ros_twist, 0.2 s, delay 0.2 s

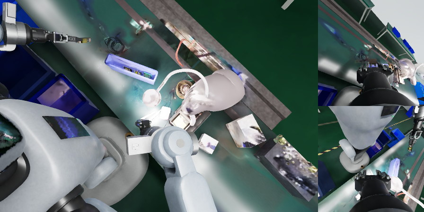R 225 -97 249, -14 39 -91, 61 76 23, 44. L 290 344 231, 69 -28 -67, 26 -77 59, 41. Camera 247 -193 1010, 13 14 -98, 74 -68 0

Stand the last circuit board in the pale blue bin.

right_twist: {linear: {x: -0.003, y: 0.002, z: 0.004}, angular: {x: 0.01, y: -0.02, z: 0.02}}
right_gripper: {position: 0.045}
left_twist: {linear: {x: 0.058, y: -0.117, z: -0.051}, angular: {x: 0.18, y: 0.54, z: -0.27}}
left_gripper: {position: 0.015}
